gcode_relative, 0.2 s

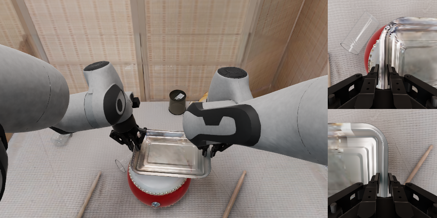R 350 -164 204, 1 4 -100, -13 -99 -4, 15. L 390 90 197, -7 -21 -98, -13 -97 22, 14. Camera -86 -2 834, 72 -2 -69, -3 -100 -1

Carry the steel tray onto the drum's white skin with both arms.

T1 G91 G1 X0.6 Y8.9 Z-3.4 A0.1 B-0.1 C2.0 S0.0
T2 G91 G1 X-7.7 Y9.1 Z-3.2 A-0.2 B0.1 C2.1 S0.4
